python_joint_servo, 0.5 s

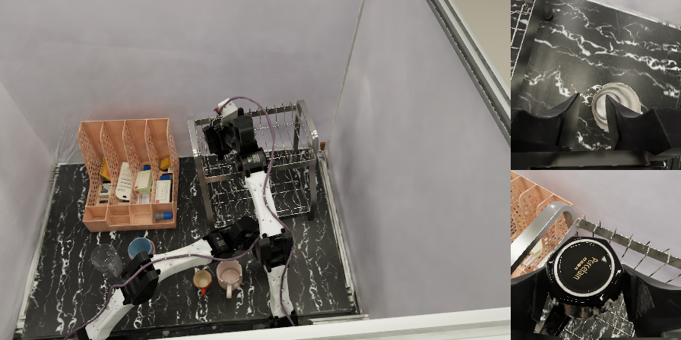R joints 11 118 137 -33 -20 -5, 553 -136 401, 83 51 -23, 53 -85 2, 89. L joints -63 138 116 -10 10 1, 266 -294 116, 22 -83 -51, -96 -29 6, 33. Camera -320 -183 1419, 57 -5 -82, -8 -100 0
right.servo_j([0.198, 2.062, 2.389, -0.575, -0.348, -0.089])
right.gripper.move(0.089)
left.servo_j([-1.092, 2.405, 2.032, -0.178, 0.181, 0.022])
left.gripper.move(0.033)

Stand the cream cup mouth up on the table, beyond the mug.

right.servo_j([0.198, 2.062, 2.396, -0.575, -0.348, -0.089])
left.servo_j([-1.093, 2.412, 2.064, -0.199, 0.193, 0.025])
left.gripper.move(0.034)
